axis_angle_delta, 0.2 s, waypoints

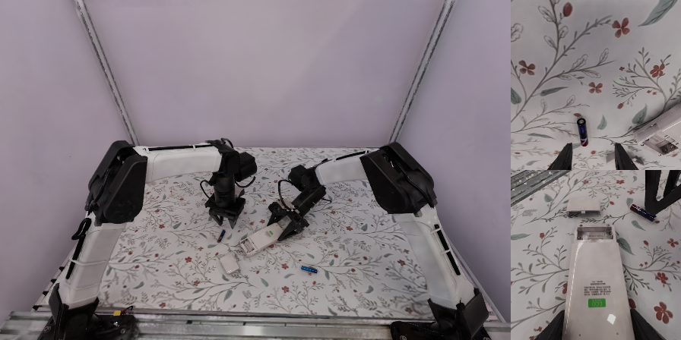R 285 -45 15, -45 70 -56, 84 53 -1, 54. L 287 105 48, -11 2 -99, -31 -95 1, 37. Camera -175 -5 653, 76 3 -65, 3 -100 -2

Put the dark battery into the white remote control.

right position: 0.0 0.0 0.0; rotation: 0.32 -0.93 -0.20 0.2; gripper: 3.0
left position: -0.5 1.2 -0.4; rotation: 0.38 0.77 0.51 6.9; gripper: 3.6
